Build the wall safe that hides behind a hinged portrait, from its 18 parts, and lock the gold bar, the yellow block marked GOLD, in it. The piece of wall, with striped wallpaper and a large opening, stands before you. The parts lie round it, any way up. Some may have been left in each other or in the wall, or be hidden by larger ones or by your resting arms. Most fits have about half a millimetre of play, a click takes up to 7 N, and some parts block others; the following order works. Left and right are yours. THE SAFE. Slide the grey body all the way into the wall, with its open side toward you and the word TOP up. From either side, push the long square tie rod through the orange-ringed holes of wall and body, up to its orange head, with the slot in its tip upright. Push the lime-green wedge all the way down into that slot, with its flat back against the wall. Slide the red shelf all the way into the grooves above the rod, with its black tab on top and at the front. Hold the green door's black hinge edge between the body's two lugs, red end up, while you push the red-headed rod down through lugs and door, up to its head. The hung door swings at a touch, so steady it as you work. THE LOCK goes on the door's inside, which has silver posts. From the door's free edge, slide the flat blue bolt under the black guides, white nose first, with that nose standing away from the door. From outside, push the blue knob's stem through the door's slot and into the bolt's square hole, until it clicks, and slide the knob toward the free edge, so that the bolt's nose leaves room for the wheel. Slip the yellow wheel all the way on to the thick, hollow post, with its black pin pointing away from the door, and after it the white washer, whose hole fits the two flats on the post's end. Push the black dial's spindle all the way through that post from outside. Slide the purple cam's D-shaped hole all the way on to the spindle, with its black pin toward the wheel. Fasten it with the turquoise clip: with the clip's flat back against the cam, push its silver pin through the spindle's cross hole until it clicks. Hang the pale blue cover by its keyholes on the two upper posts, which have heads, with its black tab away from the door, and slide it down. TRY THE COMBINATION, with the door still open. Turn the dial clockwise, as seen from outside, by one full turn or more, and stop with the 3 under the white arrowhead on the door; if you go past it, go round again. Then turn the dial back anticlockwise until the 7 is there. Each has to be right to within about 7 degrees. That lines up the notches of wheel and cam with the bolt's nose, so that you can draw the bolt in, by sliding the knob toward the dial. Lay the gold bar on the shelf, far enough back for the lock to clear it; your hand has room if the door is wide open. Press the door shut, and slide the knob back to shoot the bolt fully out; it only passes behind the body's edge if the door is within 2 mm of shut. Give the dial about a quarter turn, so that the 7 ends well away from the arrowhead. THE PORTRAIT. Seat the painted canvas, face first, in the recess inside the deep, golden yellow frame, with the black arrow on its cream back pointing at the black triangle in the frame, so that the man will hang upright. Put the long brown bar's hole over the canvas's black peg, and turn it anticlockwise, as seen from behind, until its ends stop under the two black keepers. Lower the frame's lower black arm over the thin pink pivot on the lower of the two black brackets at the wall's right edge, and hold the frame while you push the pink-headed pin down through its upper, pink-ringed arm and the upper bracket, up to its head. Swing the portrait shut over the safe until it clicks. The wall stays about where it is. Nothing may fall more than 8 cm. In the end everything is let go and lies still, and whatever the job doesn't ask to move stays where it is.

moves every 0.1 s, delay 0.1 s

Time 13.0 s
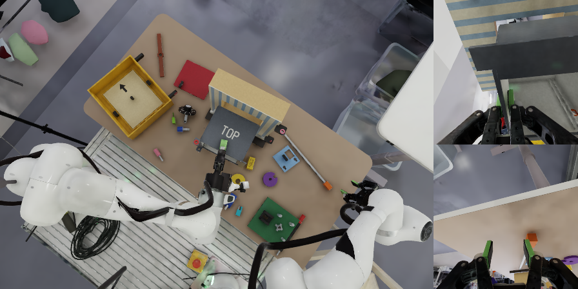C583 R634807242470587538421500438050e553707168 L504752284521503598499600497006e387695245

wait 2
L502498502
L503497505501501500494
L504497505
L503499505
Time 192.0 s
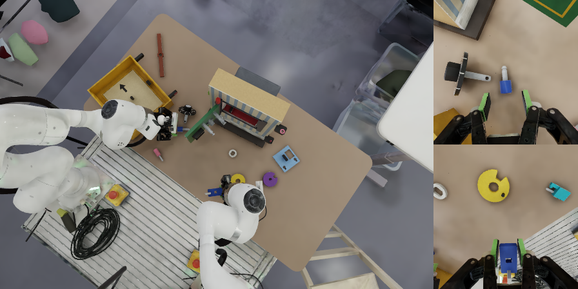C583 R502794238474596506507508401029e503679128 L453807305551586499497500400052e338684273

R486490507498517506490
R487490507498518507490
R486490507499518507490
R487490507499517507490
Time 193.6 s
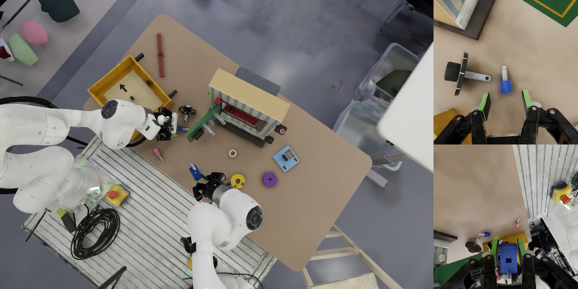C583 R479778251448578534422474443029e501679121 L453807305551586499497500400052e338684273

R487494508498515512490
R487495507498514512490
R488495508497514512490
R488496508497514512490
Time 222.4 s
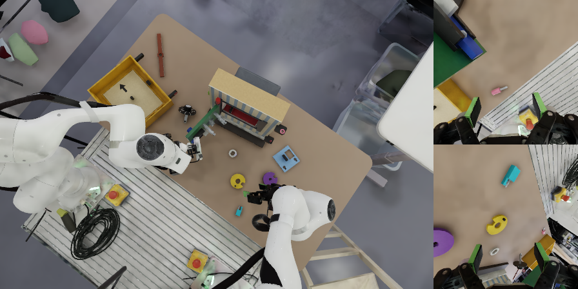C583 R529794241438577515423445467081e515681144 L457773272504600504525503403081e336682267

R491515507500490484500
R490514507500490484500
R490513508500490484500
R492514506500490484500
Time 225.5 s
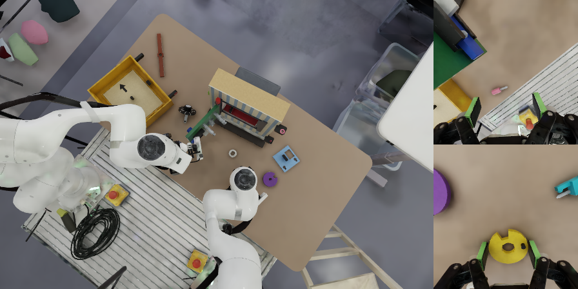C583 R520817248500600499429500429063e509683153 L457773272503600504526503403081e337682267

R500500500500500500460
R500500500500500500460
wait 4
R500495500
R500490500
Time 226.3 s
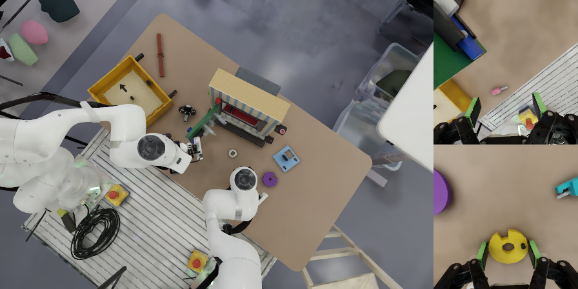C583 R520817248500600500429500429063e509682153 L457773272503600504526503403081e337682267

R500476499
R500467499
R499477499
R499494499
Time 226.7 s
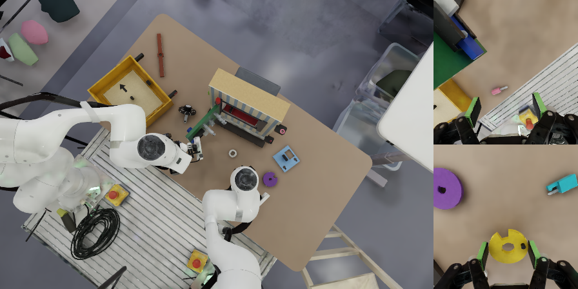C583 R521807248501600500429500429063e508681148 L457773272503600504526503403081e337682267

R499506500
R499502501
hold
hold
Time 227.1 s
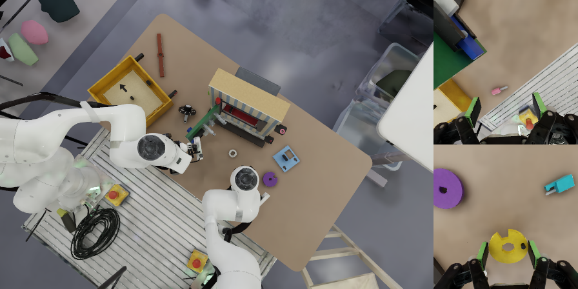C583 R520807248500600500429500429063e507681147 L457773272503600504526503403081e337682267

hold
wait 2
L501498501502496498500
L502496502504493496500
L505485507507491492500
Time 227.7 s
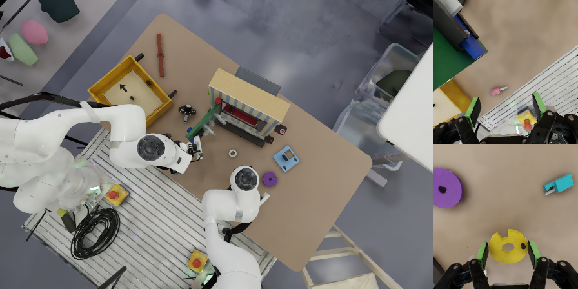C583 R520807248500600500429500429063e507681147 L458772272505600506530504405081e336682267

L506477510507489490500
L509468515507488489460
L511466516507488490460
L514464518507488489460
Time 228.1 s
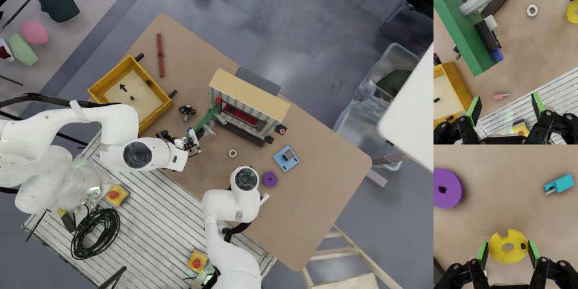C583 R520807248500600500429500429063e507681147 L462761277516597517546507412074e331683266

L514464519506488489460
L513470519505489488465
L513476518505489488474
L509489511504491490482
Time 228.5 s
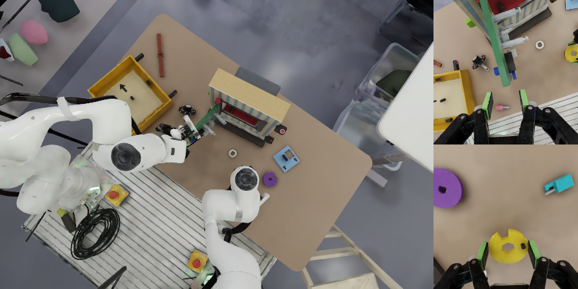C583 R520807248500600500429500429063e507681147 L467749284527593527560505420044e329683265

L505497507503494493491
L504501505503495494500
L504499507503495493500
L502499504502497496500
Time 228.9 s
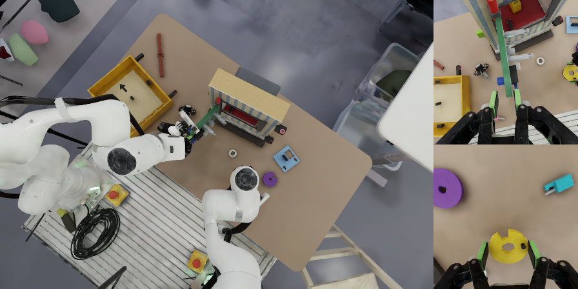C583 R520807248500600500429500429063e507681147 L471746288535587535570501428026e328682263

hold
hold
hold
hold
hold
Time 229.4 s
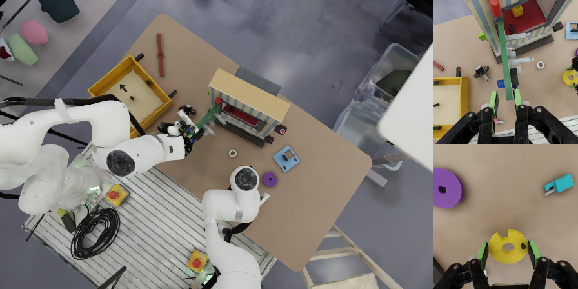C583 R520807248500600499429500429063e507681147 L471746289536586536571500429026e328682263

hold
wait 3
L505509502500499499500
L509516504500498499500
L510517504
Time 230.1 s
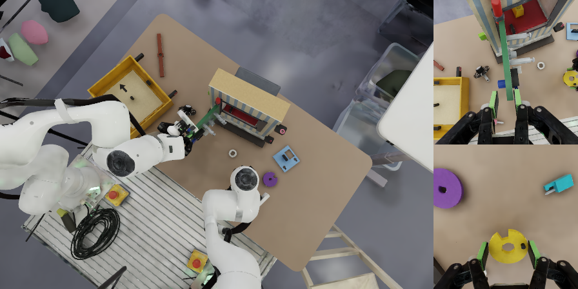C583 R520807248500600499429500429063e507681147 L472747289536586537572500430026e328682262

L508511504
L506507504500499500500
L505508505
L506508503
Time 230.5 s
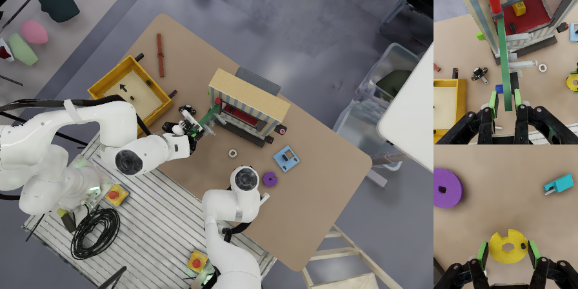C583 R520807248500600499429500429063e507681147 L474753291535586537573500431026e332682261

L504504502
L504504503
L504506503
L505508504
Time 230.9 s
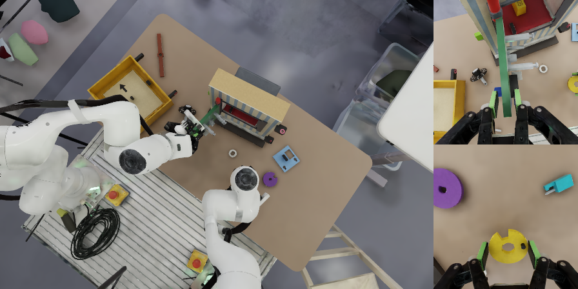C583 R520807248500600499429500429063e507681147 L475755292535586537573500431026e334681261

L503505502
L502502501500500500475
L501500500500500500475
L501500500500500500477
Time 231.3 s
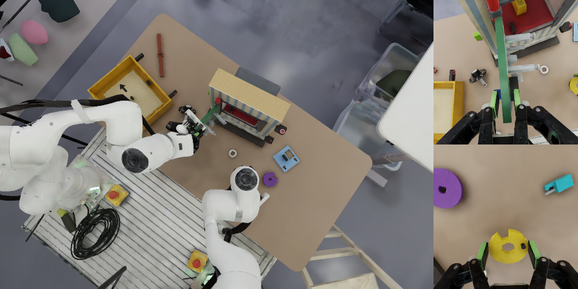C583 R520807248500600499429500429063e507681147 L476756292535586537573500431019e336681261

L501500500500500500486
L501500500500500500487
L501500500500500500487
L501500500500500500487
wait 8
R499498502500502504490
R498496504500505508490
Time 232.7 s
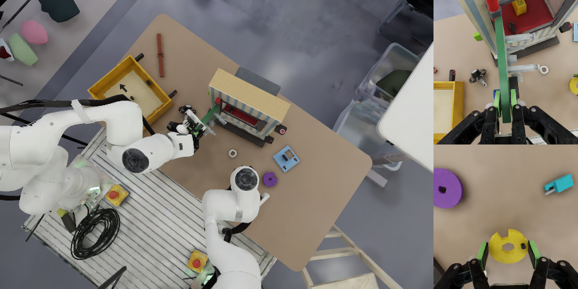C583 R520807248500600499429500429063e507681147 L476756292535586537573500431013e336681261

R498492509500508513490
R497491512500510515490
R495490515500510516490
R495489515499510516490
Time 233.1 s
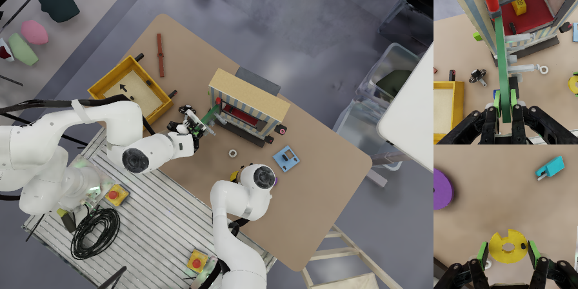C583 R519804251481598501422485440063e509681149 L476756292535586537573500431013e336681261

R494487516499510516490
R496486517500510516490
R495486517500510515490
R495486517500510515490
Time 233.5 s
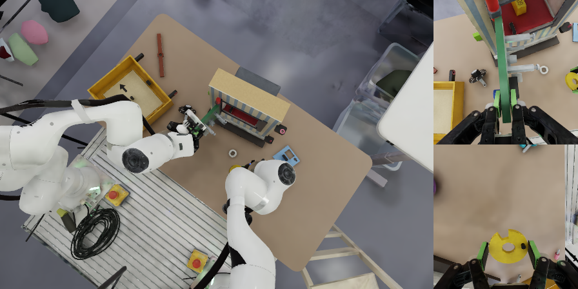C583 R516798257459591506419466453063e512683153 L476756292535586537573500431013e336681261

R494485518500510516490
R495485519500511516490
R495485519500511515490
R495485519499510515490
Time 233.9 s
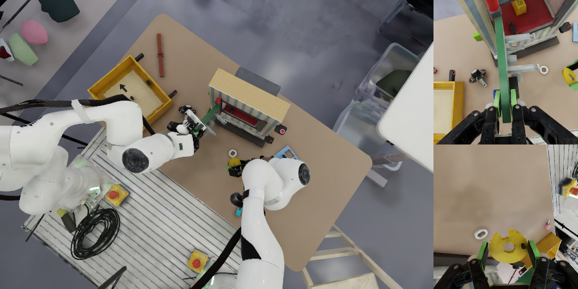C583 R514791265440579514422447466063e514684156 L476756292535586537573500431013e336681261

R494484519499510516490
R496484520500511516490
R495485519500511515490
R494486518500510515490
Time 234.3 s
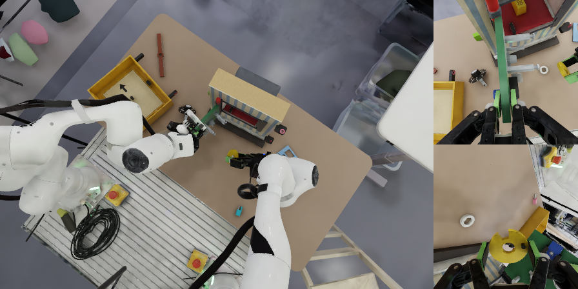C583 R511784273427563525432430478063e517686160 L476756292535586537573500431013e336681261

R494486518500510515490
R496487518500511516490
R495487517499511516490
R494488516499510515490
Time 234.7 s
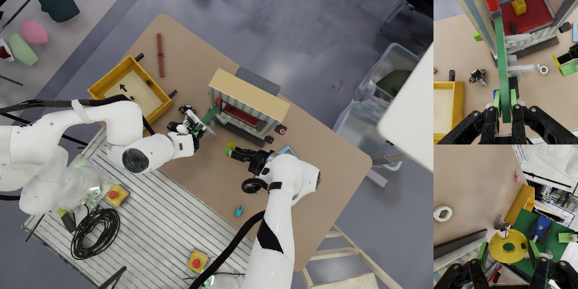C583 R509777280419545537448416488063e519687162 L476756292535586537573500431013e336681261

R494490516500510515490
R494490515500511515490
R495492513500511516490
R494492512499511516490
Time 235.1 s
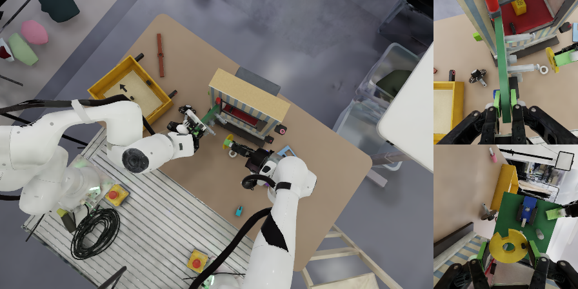C583 R506772287417526550467406495063e519688163 L476756292535586537573500431013e336681261

R495495512499511515490
R495496510500511515490
R495497509500511515490
R495499507500510515490
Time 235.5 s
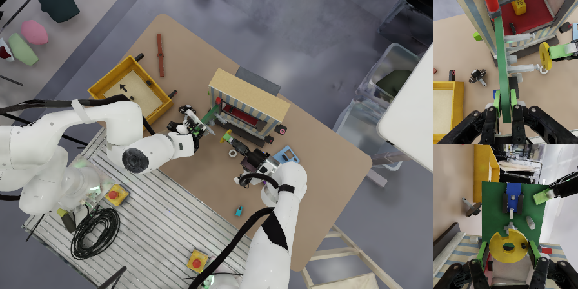C583 R504769291423508563489401499063e519688164 L476756292535586537573500431013e336681261

R491501510500506509490
R489502511
R489501512
R494501508
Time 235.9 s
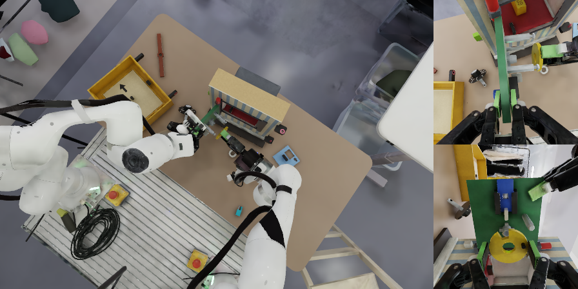C583 R500768295427499569500400499063e519689165 L476756292535586537573500431013e336681261

R496503505
R496503506
R494503507
R494503507
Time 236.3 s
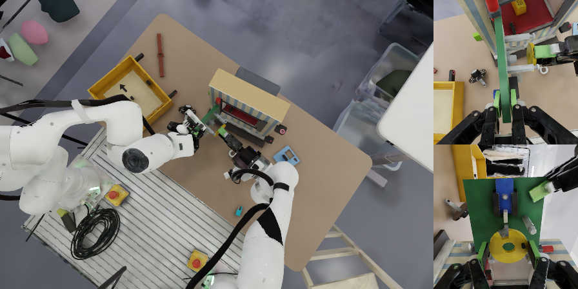C583 R498768297427499569500400499063e518689166 L476756292535586537573500431013e336681261

R495503506
R495502506
R496502505
R498503503
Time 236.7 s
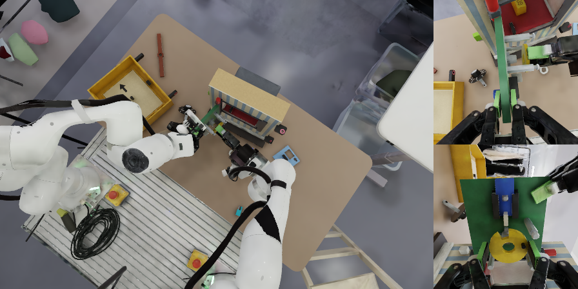C583 R496768299427499569500400499063e518690168 L476756292535586537573500431013e336681261

R500503502
R500503502
R500502501
R500502501
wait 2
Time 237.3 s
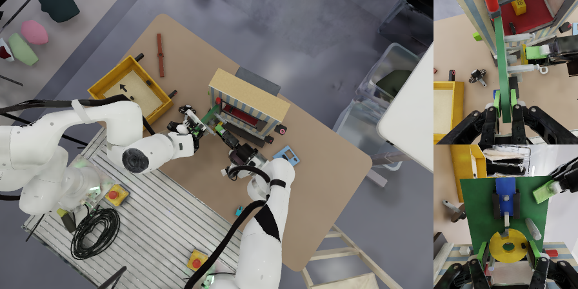C583 R496769299427499569500400499063e518690168 L476756292535586537573500431013e336681261

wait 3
R497501503
R496501505
R495501507
R497500504
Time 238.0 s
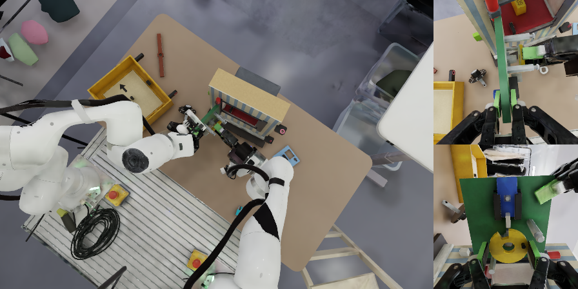C583 R495769301427500569500400499063e518691169 L476756292535586537573500431013e336681261

R497500503
R497499503
R496500504
R496500504
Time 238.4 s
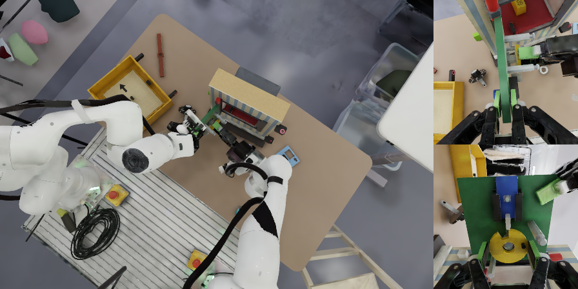C583 R493769302427500569500400499063e518691170 L476756292535586537573500431013e336681261

R498500502
hold
hold
hold
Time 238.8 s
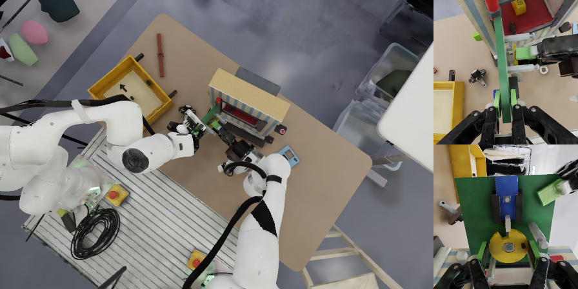C583 R492769303427500569500400499063e517691170 L476756292535586537573500431013e336681261

R499500501
R498500502
R497500503
R497500503
R497500503
R497500503
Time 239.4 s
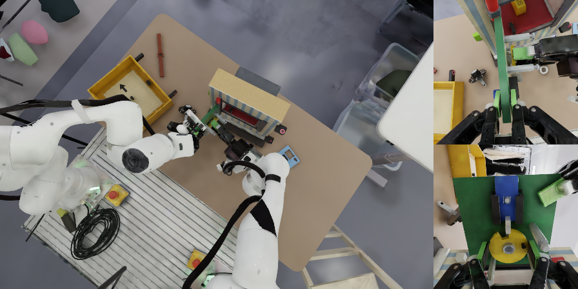C583 R491769304427500569500400499063e517691171 L476756292535586537573500431013e336681261

R497500503
R498500502
R498500502
R498500502
R498500502
R498500502
R498500502
R498500502
R498500502
R498500502
R498500502
R498500502
R498500502
R498500502
R498500502
R499500501
R500500500
R500500500500499499514
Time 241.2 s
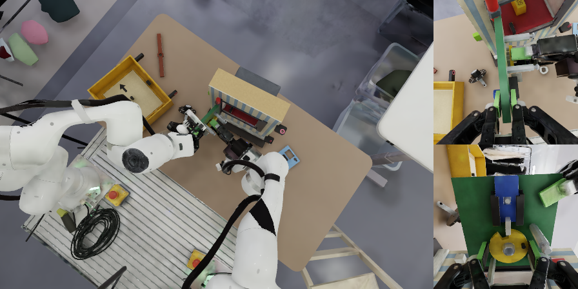C583 R491769304427500569500400499063e517692171 L476756292535586537573500431013e336681261

R500500500500499499510
R500500500500500500510
hold
R501500498
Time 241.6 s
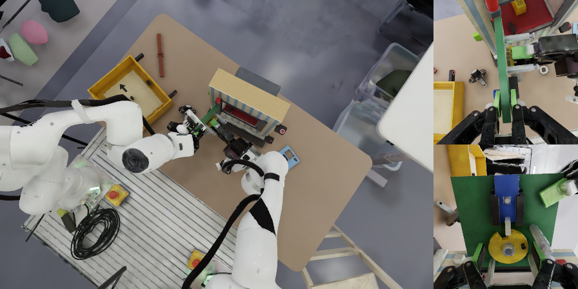C583 R491769305427500569499400499074e517692171 L476756292535586537573500431013e336681261

hold
hold
hold
hold
hold
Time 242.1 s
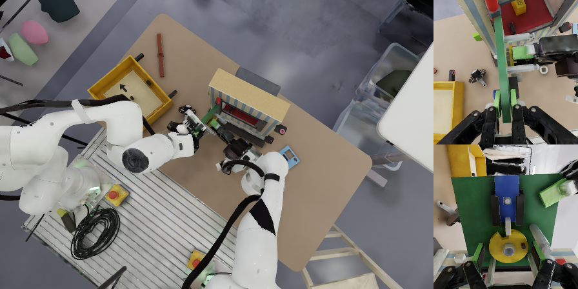C583 R491769304427500569500400499073e517691171 L476756292535586537573500431013e336681261

hold
R506500494
R512500489
R521500481
R524500477
R521500479
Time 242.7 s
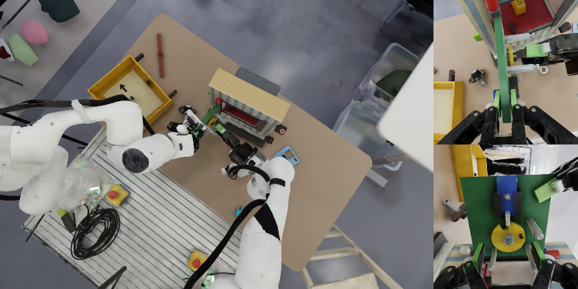C583 R497769299427500569500400499073e518690168 L476756292535586537573500431013e336681261

R518487481
R517475482
R521467479500499499490
R522470478499499500490
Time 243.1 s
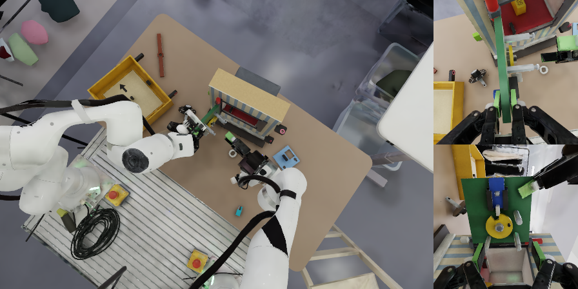C583 R506762291427500569499400499072e518687161 L476756292535586537573500431013e336681261

R511486488499500500494
R501497497
R496503502
R500501503
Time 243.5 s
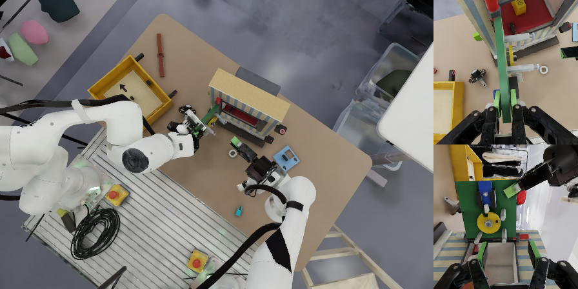C583 R510756286427501568499400500064e517684154 L476756292535586537573500431013e336681261

R502500502
R501500502
R501501502
hold
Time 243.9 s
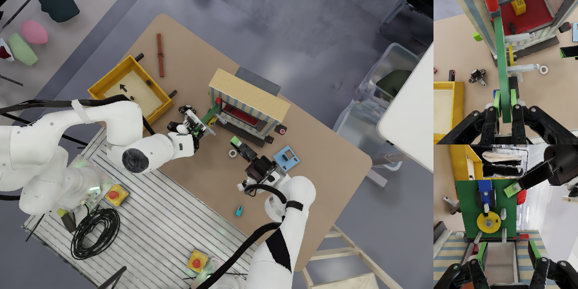C583 R510756286427501568499400500064e517684154 L476756292535586537573500431013e336681261

hold
hold
R499500500e500500501
R497502499502499498500e501500501
R494504497503497496500e501501502
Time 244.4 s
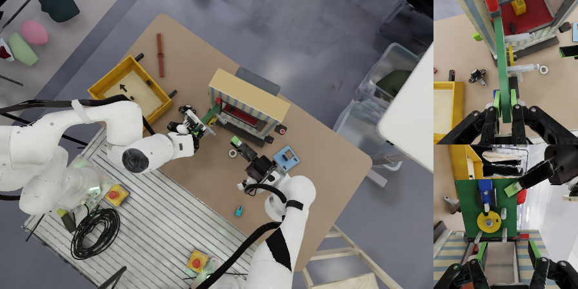C583 R510756286427501568498400499064e517684155 L476756292535586537573500431013e336681261

R492508496504496493500e502501502
R490509495506495491500e502501503
R488511494507494490500e502502503
R487513492509492488500e503502504
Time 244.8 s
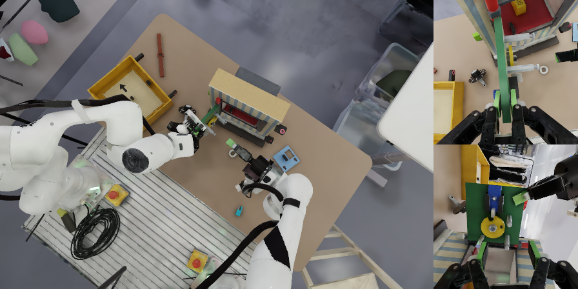C583 R506759285423504564487401491064e517684156 L476756292535586537573500431013e336681261

R486513491510491487500e503502505
R484514490512490487500e504502504
R482515488513489486500e504502504
R483516487515488485500e505503505
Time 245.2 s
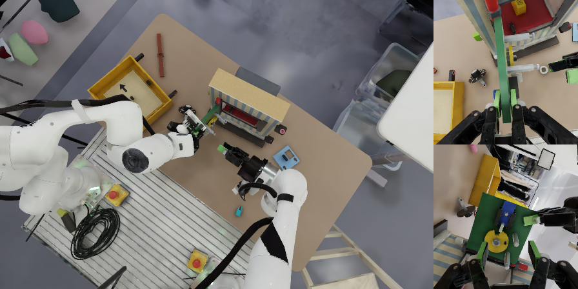C583 R499765281417510554471409472064e518685157 L476756292535586537573500431013e336681261

R484516486516487485500e505503504
R483516485517485485500e505503505
R483517483519484485500e506503505
R484515482520484486500e506503504
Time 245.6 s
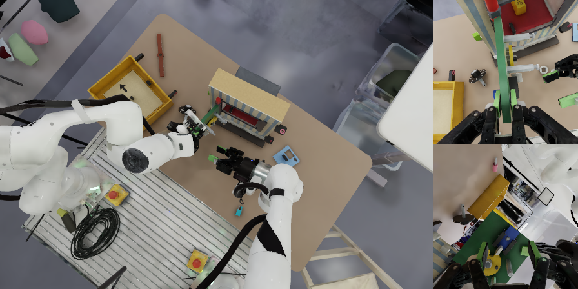C583 R491772275410518540460428443064e520686159 L476756292535586537573500431013e336681261

R485515481521483487500e507503503
R487515481522482488500e507503504
R488514481523481489500e508504505
R489513480523481490500e508503503
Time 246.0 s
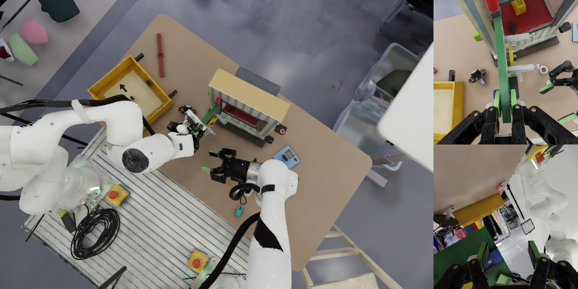C583 R485778267406526524468461414064e522687160 L476756292535586537573500431013e336681261

R490512480524480491500e508503502
R492511481524480492500e508503502
R493510482524480493500e508503502
R495509482524480494500e508502501
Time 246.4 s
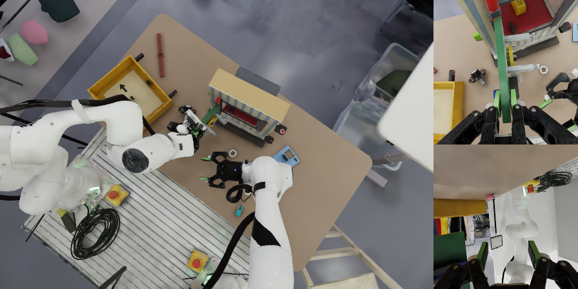C583 R480783259406533506493499400064e525688161 L476756292535586537573500431013e336681261

R496508482523480495500e508502500
R498507484523480497500e508503501
R500506485522481498500e508503500
R500505486521481498500e508502499
